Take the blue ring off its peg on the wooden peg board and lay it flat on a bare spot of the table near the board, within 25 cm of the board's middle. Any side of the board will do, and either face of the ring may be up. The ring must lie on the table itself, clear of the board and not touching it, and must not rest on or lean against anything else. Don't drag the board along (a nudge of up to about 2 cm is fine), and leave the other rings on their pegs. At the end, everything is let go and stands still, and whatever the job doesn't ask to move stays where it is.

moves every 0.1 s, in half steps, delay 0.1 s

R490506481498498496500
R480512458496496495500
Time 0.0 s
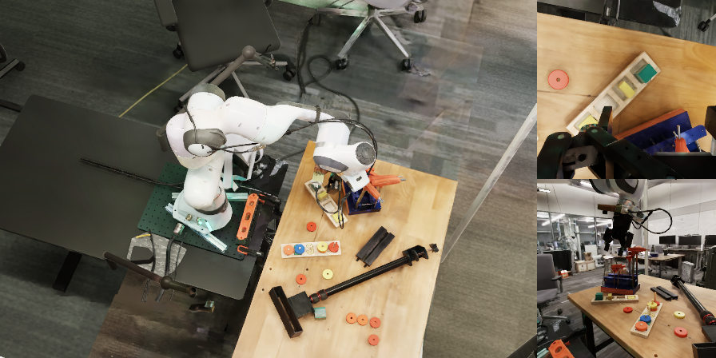C563 R546999504474593526519479596079e450895496

R469520434492492491495
R459524411489490487495
R451524405488490484500
R460512430492492486500
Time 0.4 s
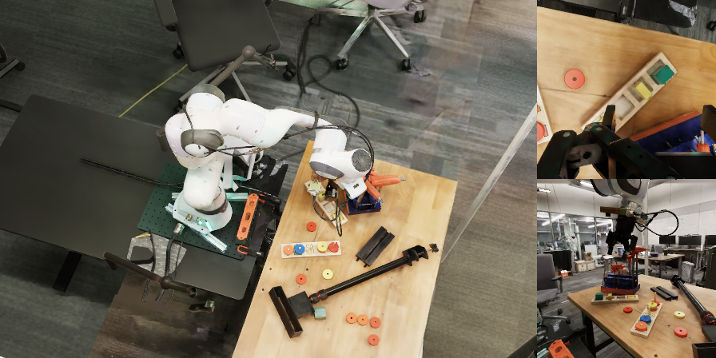C563 R543999496476594523516481597073e448895496

R459514432490490485500
R458516429488490484500
R455524418487488483500
R462518434489490487500
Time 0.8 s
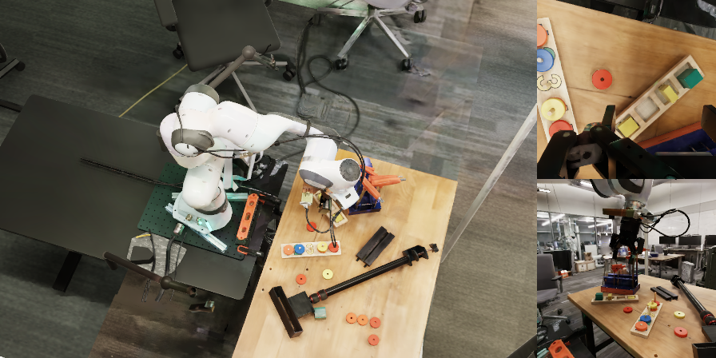C563 R538999486480596519511483598074e443895496

R460522433489490487494
R461526429489490487494
R457532419487488486495
R464524435491490488500
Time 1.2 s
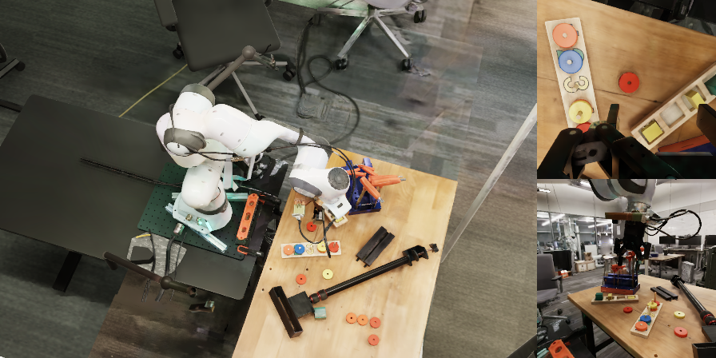C563 R534999476484598514507487599067e439895496

R463528437489490487500
R465534436489488487500
R462542427487488486500
R467532441491490488500
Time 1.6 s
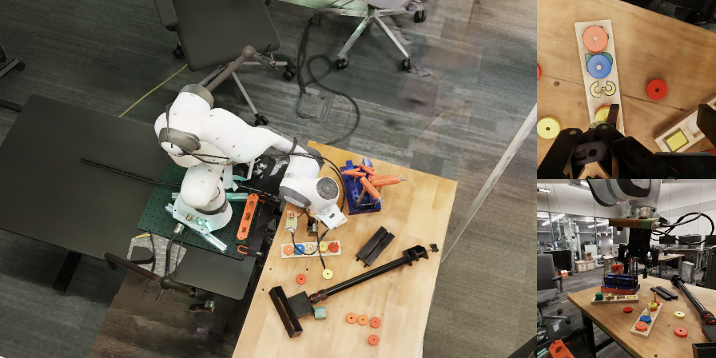C563 R529999467488599510503490599067e437895496

R470538448491490488494
R477540456489490487494
R477542459489490487495
R478542462490490490500
